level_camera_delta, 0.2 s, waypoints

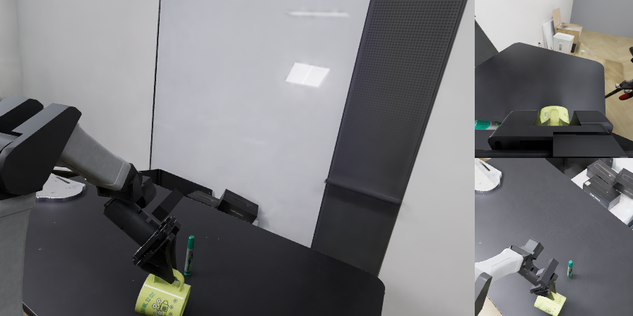R -86 442 537, 82 57 -12, -14 -1 -99, 15. Camera 559, 4 28 96, 99 -14 0

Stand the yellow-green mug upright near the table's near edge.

R501471498507505525485
